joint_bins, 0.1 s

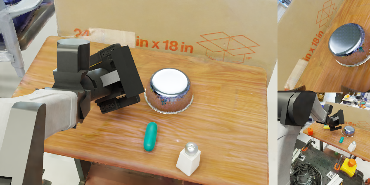R joints 10 125 80 14 30 61, 581 48 52, 81 -37 -45, -58 -52 -63, 74. Camera 80 -147 639, 62 17 -77, 27 -96 0

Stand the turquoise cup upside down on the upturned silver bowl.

127 127 125 133 119 115 254
